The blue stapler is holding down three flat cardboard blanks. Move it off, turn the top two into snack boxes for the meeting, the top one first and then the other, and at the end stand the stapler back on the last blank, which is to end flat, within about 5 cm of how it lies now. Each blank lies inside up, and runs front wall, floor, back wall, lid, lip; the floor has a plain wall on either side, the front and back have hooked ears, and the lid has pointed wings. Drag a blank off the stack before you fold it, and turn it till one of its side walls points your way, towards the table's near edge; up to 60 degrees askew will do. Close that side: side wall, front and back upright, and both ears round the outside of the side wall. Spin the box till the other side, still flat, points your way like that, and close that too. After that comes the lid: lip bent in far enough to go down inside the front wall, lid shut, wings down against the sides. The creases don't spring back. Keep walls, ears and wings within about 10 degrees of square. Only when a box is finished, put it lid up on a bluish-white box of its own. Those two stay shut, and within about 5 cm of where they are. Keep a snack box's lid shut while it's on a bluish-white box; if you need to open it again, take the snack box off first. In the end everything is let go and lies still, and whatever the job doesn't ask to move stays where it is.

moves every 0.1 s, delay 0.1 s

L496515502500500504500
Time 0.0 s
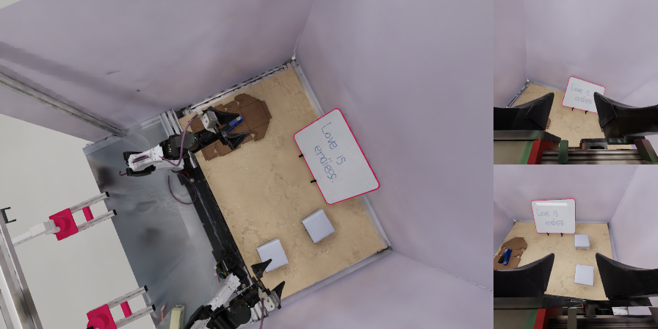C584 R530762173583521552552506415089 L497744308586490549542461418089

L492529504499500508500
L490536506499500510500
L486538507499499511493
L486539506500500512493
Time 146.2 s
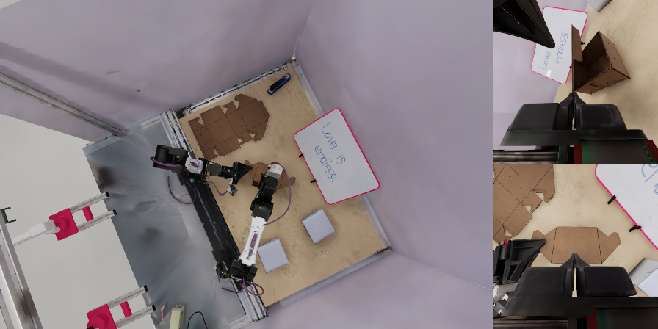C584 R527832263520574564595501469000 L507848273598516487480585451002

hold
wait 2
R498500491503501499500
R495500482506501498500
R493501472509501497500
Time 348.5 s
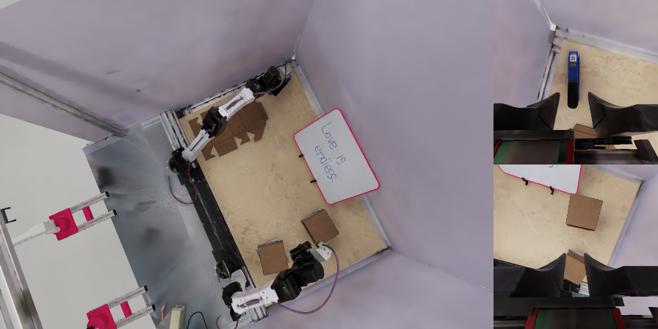C584 R561794188547577543567500426039 L539859389554570547565501424063

L503513504
L502509503
L502510502
L501515502
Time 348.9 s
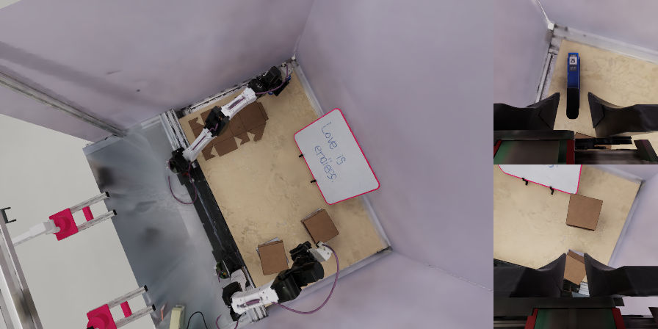C584 R561794188547577543567500426039 L541863391554570547565501424063

L500515500
L500514500498500501490
L500511501499500501490
L500510501499500500493
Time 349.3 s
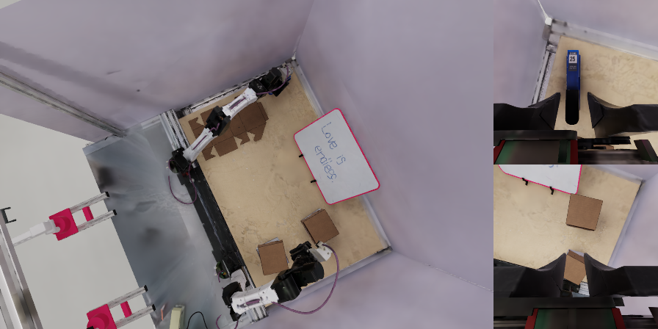C584 R561794188547577543567500426039 L541867391553571546565501424060

L500509501
L500508501500500500494
L499509500499500500494
L498510499499500501485
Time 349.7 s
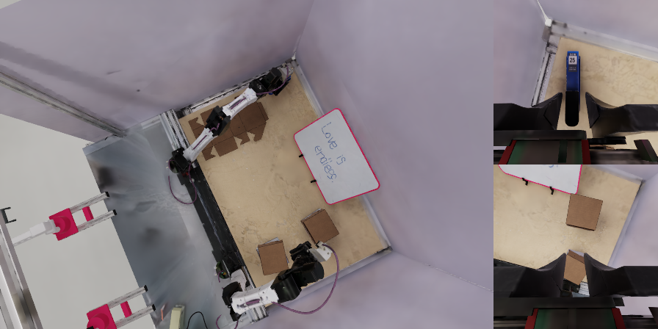C584 R561794188547577543567500426039 L542867391554570547565501424050

L497510499498500502489
L497510499498500502492
L497509499
L497508499
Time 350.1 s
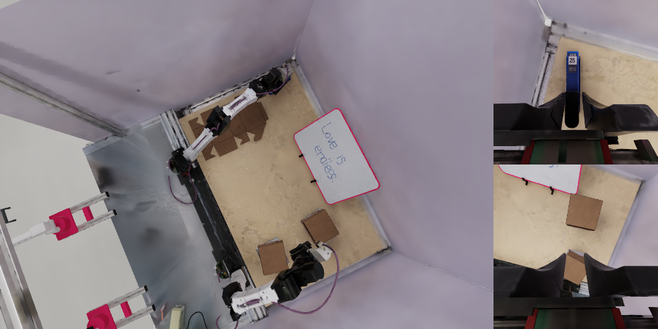C584 R561794188547577543567500426039 L542868391554570547565500424037

L498505499
L498502499499500501487
L498500500500500500487
L499499501500500500491
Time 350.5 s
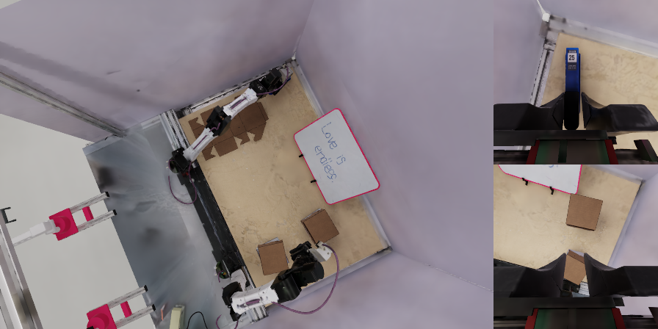C584 R561794188547577543567500426039 L541870391553571546565500424034

hold
hold
L499498501
L500498501500500500486
L500499500500500500486
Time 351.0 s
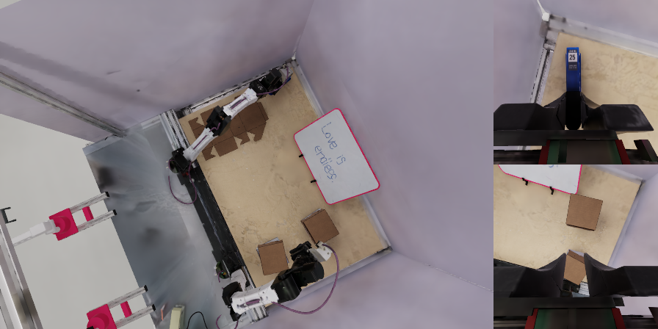C584 R561794188547577543567500426039 L541870391553572546565500424026

L500498500500500500487
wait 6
L498489499
L495480497
L486477489
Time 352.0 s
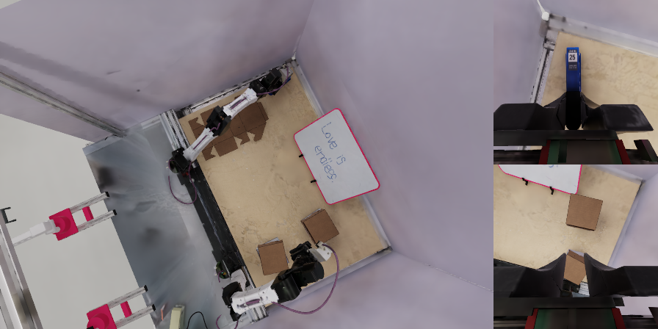C584 R561794188547577543567500426039 L541870391553572545565500424025

L477475481501501499490
L467474472
L465473471502502498490
L468471475504502495490
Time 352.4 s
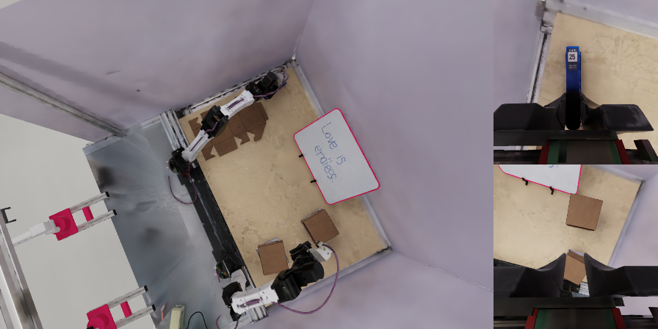C584 R561794188547577543567500426039 L533870383550576542564500423026

L470470478505502494490
L471470479506502493490
L473470482507501493490
L474470482507502492490
